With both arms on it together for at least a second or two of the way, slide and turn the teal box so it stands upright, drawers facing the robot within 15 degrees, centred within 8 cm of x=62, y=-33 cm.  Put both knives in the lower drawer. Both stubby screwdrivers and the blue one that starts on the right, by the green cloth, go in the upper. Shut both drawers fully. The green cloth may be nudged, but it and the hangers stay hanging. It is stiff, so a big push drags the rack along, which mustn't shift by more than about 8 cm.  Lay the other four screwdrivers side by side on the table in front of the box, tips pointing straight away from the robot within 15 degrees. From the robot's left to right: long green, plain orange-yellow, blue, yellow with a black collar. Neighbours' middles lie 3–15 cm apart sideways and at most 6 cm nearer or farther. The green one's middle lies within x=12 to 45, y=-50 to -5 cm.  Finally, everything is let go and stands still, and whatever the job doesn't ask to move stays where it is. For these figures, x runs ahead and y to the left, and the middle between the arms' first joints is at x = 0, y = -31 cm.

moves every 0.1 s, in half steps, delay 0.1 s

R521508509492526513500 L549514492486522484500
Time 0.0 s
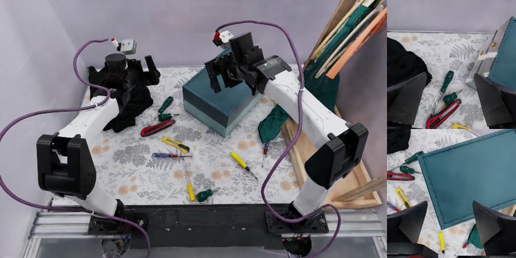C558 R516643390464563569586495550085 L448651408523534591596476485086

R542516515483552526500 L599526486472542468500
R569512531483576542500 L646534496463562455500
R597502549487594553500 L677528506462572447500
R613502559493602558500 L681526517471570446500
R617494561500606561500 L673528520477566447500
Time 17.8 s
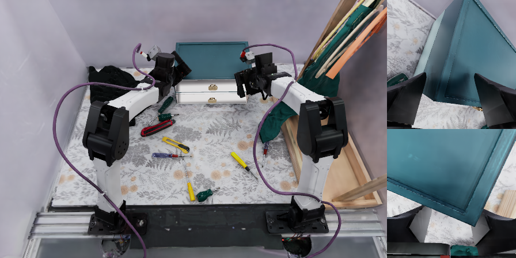C558 R547686412476571566593496538067 L473672427507547588578442525086

R504520327450496478493 L475466426471564551489
R493510289439494472493 L471448408470578561489
R472486277430488467492 L462438400474590563485
R462472273424486466500 L458434404480596562492
R459480283414486463495 L457452412487604557488
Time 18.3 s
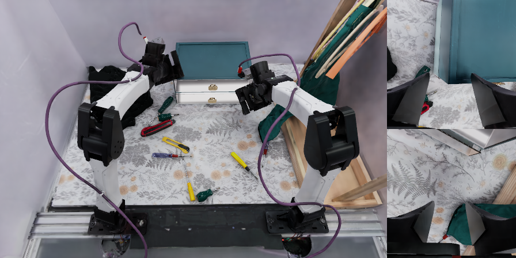C558 R546686381489592539590492543057 L468666417523564573595470496069

R458486293408488460500 L460472418493608554492
R448502310408486462493 L464504417498614546487
R442524319408486464495 L466528417503618541492
R458530352423488468494 L466550417508620533488
R472522386443492477500 L466564415513620528492
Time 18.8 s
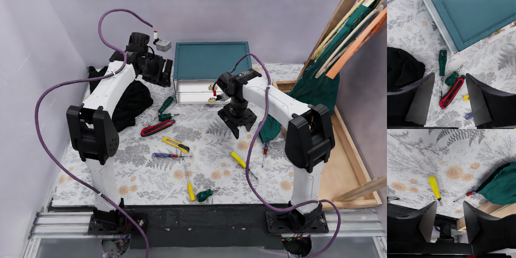C558 R533686354510599495582495558050 L460667407542575551580495441053

R488506424463500487500 L463592411508608517488
R496496449474504495500 L463602411503596508493
R496494465482506500500 L471574430504572501492
R494496471486504502500 L478544451506552497500
R493500473486504502500 L494514471507534495500
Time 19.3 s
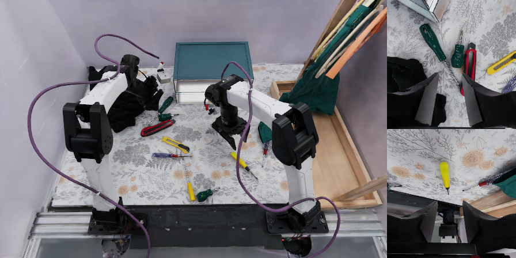C558 R532687348516598486580495560048 L451687394554581525543499410039

R493502473486504502500 L505502476505522495500
R493502475488504500500 L508496481501514494500
R494502483492502501500 L509496479497510494500
R497500490 L508494481497508494500
R499500496 L508494481497506494500
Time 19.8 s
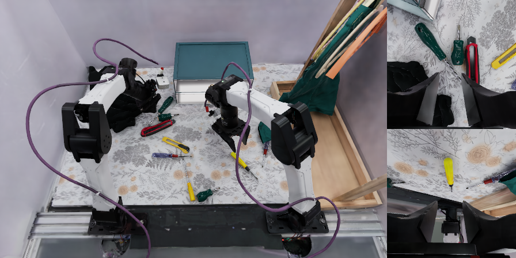C558 R532687345515597480581499558048 L451688394555580524536503407038

L508494483497504494500
L504494484497502496500
L502492488
L499490496
L498490500
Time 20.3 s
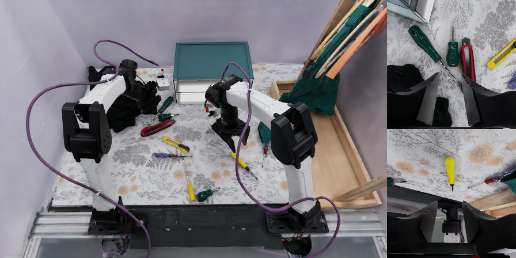C558 R532687345515597479581500558048 L452688391558579520534499406038

L498492502
L498494502
hold
hold
hold
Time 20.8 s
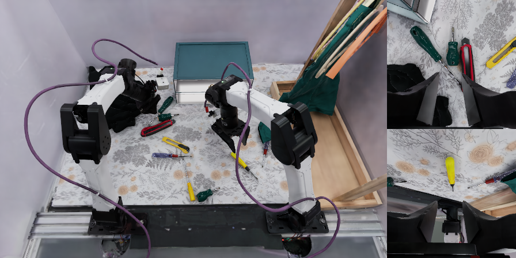C558 R532687345515597480581500558048 L452687391558578521534500406038

hold
R494524513511494507500 L508518517506498501500
R489546525523490513500 L518532533512496500500
R501572508519488510500 L527556528508496501500
R513578496515486506500 L531570522504494502500
R517568494512488504500 L537566513498498502500
R517560496508490501500 L538562505494498501500
